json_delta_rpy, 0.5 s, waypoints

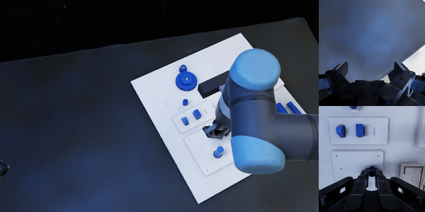R 373 -211 52, 0 0 -100, 26 -97 0, 11. L 334 241 304, -1 -1 -100, -68 -73 1, 85. Camera 148 -1 748, 43 -9 -90, -21 -98 0

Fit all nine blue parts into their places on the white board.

{"right": {"position": {"x": 0.0, "y": 0.0, "z": -4.6}, "rotation": {"roll": 0.0, "pitch": 0.1, "yaw": -0.1}, "grip": 0.00}}
